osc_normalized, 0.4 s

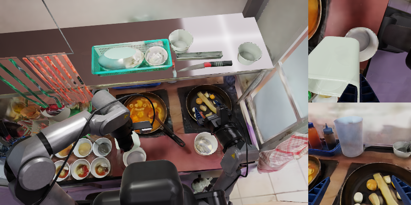R 434 -312 148, 91 27 -31, 27 -96 -5, 101. L 267 64 205, -18 -6 -98, -95 -26 19, 3. Camera 49 -47 1089, 41 -2 -91, -9 -100 -2

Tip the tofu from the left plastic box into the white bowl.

[0.000, 0.000, 0.000, 0.000, 0.000, 0.000, -1.00, -0.177, -0.218, 0.063, -0.071, 0.118, 0.010, 1.00]
